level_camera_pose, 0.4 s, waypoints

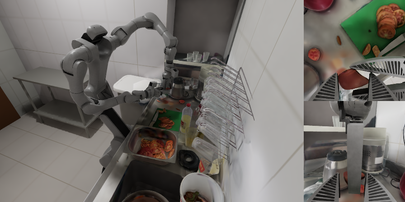R 131 667 1161, 75 18 63, 65 -2 -76, 57. L 143 658 1162, 0 100 0, -81 0 -59, 68. Camera 878, 0 56 83, 100 0 0
R533667540575518563565498424057 L536665541500600500419500441068

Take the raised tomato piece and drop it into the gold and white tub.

R536667542576518563564498424041 L536665541500600500419500441067
